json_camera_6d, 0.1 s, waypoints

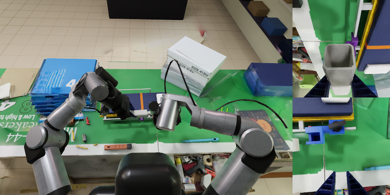R 105 130 853, 8 22 97, 99 -8 -6, 19. L -61 83 848, 44 48 76, -9 -82 57, 32. Camera 922, 4 -59 -81
{"right": {"position": [0.105, 0.130, 0.853], "rotation": [-0.067, -0.971, 0.228, 0.995, -0.084, -0.062], "gripper": 0.019}, "left": {"position": [-0.061, 0.083, 0.848], "rotation": [-0.894, 0.321, 0.313, -0.094, -0.817, 0.570], "gripper": 0.032}}

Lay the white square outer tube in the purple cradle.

{"right": {"position": [0.105, 0.130, 0.853], "rotation": [-0.064, -0.972, 0.225, 0.995, -0.080, -0.063], "gripper": 0.019}, "left": {"position": [-0.049, 0.082, 0.865], "rotation": [-0.888, 0.378, 0.262, -0.170, -0.799, 0.577], "gripper": 0.000}}
